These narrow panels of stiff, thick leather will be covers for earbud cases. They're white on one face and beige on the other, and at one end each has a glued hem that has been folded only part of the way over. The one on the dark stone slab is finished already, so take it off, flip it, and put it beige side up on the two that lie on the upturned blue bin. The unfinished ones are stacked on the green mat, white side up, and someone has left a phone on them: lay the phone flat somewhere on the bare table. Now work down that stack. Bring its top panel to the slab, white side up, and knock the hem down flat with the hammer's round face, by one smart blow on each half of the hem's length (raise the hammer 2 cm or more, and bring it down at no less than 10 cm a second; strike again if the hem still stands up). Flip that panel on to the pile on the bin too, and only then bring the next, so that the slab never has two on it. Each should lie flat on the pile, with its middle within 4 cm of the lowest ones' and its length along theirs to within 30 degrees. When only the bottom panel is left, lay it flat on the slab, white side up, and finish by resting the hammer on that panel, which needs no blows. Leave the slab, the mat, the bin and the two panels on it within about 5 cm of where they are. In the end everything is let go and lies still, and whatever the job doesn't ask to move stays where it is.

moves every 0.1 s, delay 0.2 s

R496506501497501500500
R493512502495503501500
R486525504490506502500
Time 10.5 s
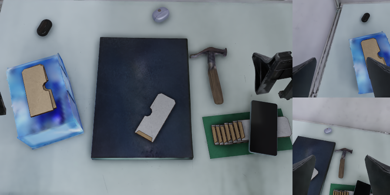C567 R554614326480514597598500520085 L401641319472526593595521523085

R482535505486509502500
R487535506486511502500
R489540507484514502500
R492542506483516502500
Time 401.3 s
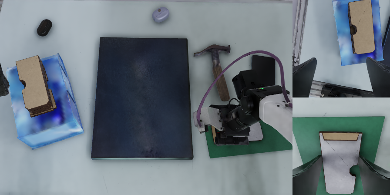C567 R552717315468595495490502599062 L405650323486575564598500521084

R491449517505507501490
R483458524505514501490
R478469525504520501490
R474476529504525500490
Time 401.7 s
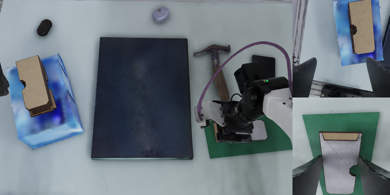C567 R551708315468595493494505600062 L405650323486575564598500521084

R473481534504529500490
R473484539505531500490
R472484543506532500490
R471483545507532500490
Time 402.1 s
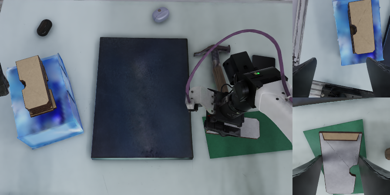C567 R544703319469595497514508599062 L405650323486575564598500521084

R470481546508532500490
R470482546509532500490
R470481545509533501490
R471483545509533501490
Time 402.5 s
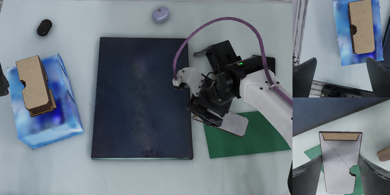C567 R537702327472596504541508591062 L405650323486575564598500521084

R471484546509533501490
R471487546509532501490
R471488545509532501490
R471489543510532501490
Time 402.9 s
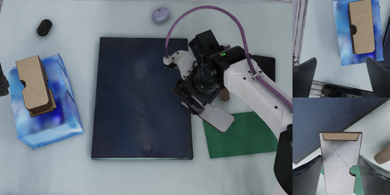C567 R529701336478597512566506575062 L405650323486575564598500521084

R471488543510532501490
R471487542510532501490
R472487543509532501490
R473488540509533501490
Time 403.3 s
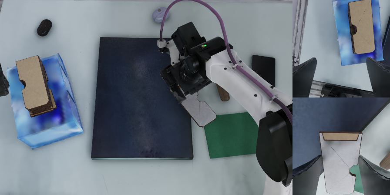C567 R521703344484597518584504554062 L405650323486575564598500521084

R475489538508533500490
R476490535507532500490
R477490535507531500490
R482495529507525500490
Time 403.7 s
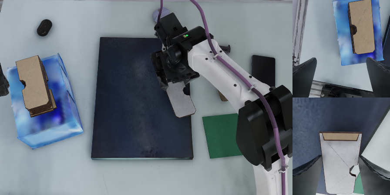C567 R513704353491597523596502528062 L405650323486575564598500521084

R488499523507521499490
R495496516507514499490
R497496515508509499490
R497495516509505500490
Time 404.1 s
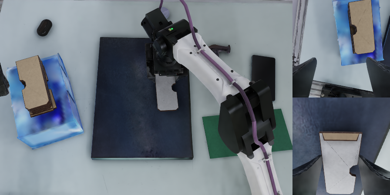C567 R508707358498597524600500506062 L405650323486575564598500521084

R497496517509502501490
R496496516509501501490
R496498516508501501490
R495497517509501501490
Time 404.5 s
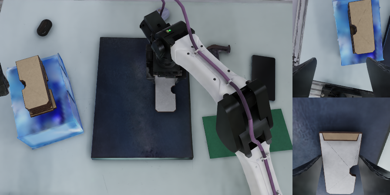C567 R509709358501597524600499501062 L405650323486575564598500521084

R495498517509501501490
R496499516509501501490
R496498516508500501490
R496499516508500501490
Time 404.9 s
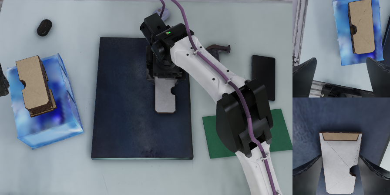C567 R509711358500597524600499501062 L405650323486575564598500521084

R496498516508500501490
R496497516509500501490
R496496516508500501490
R496495516508500501490
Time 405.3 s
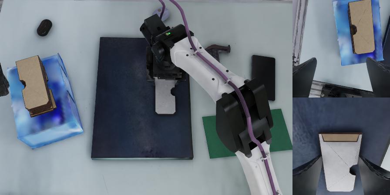C567 R509712358501597524600499501062 L405650323486575564598500521084

R496495516508500501490
R496495516508500501490
R496495516508500501490
R496495516508500501490
R496495516508500501490
R496495515508501501490
R496495515508501501490
R496495515508501501490
R496495515508500501490
R496495515508500501523
R496496515508500501523
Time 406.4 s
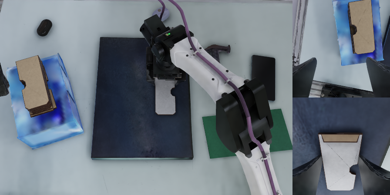C567 R509712358501597524600499501062 L405650323486575564598500521084

R496496514507501501519
R500497502
R501497496
R502498493497499499500
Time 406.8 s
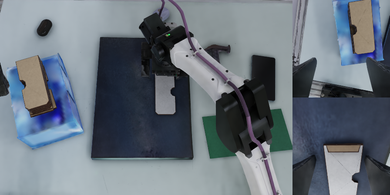C567 R507712363500594533600500500083 L405650323486575564598500521084

R502493492496499499500
R501487493497499499500
R508478496497499500486
R514471500499498501486
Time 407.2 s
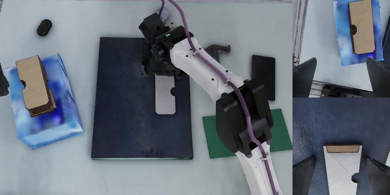C567 R508712363501595532600499500083 L405650323486576564598500521084

R529474502499497501490
R540476503500495501500
R547475505500495502500
R548477507502495503500
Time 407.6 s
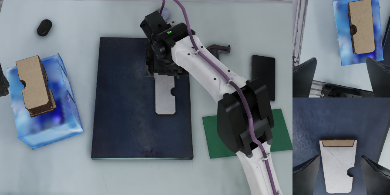C567 R511709362502595530600497501070 L405650323486576564598500521084

R543481509503493505500
R541486507502492505500
R528487507502493505500
R529487509503493504500
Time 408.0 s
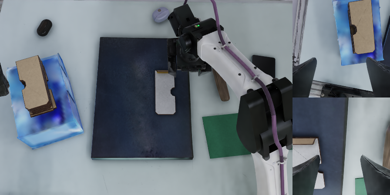C567 R527706363503596529600496503070 L405650323486576564598500521084

R530487507503492504500
R532487505503492504500
R529485506503493505500
R526487508504494505500
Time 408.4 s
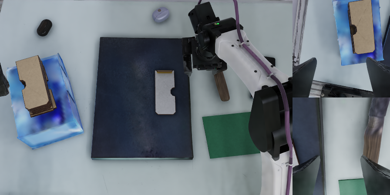C567 R538707364501596528600497507070 L405650323486576564598500521084

R519490507504494504500
R514493505503494504500
R511492504503495504500
R509491505503495504500
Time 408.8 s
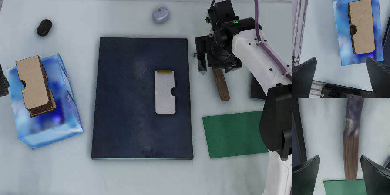C567 R547707365500596528600498509070 L405650323486576564598500521084

R508491504503496504500
R506489504503497504500
R504492503503498504500
R503494503503498504500
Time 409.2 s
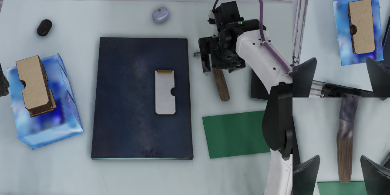C567 R550708365499596528599498512070 L405650323486576564598500521084

R503495503503498504500
R502493503503498504500
R501490504503498504500
R500489504503498504500
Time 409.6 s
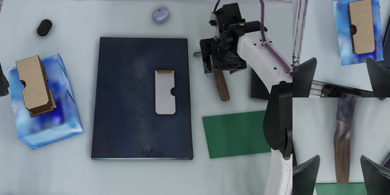C567 R551710365499596528599498513070 L405650323486576564598500521084

R500489503503498504500
R500489503503499504500
R500489503503499504500
R500489502502499503500
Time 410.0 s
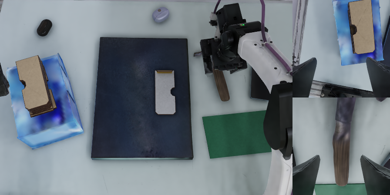C567 R551710365498596528599498513070 L405650323486576564598500521084

R500491502502499502500
R499495501
hold
hold
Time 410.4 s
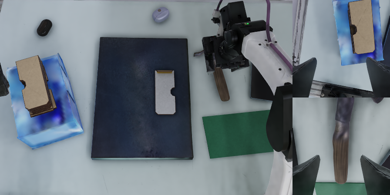C567 R552707366495595530599501514070 L405650323486576564598500521084

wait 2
R500509500
R501516501
R501522501
R501524500
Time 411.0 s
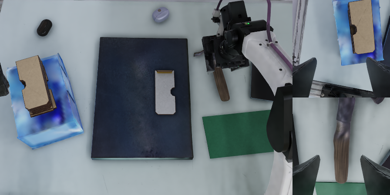C567 R551707366495595531599501514070 L405650323486576564598500521084

R501523501
R501523501
R502521501
R502523499
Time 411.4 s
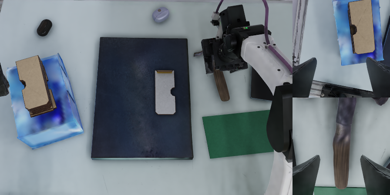C567 R551710366494595532599501515070 L405650323486576564598500521084

R502524499497500500500
R502527497496500500500
R502527497496500500500
R502526497496500499500
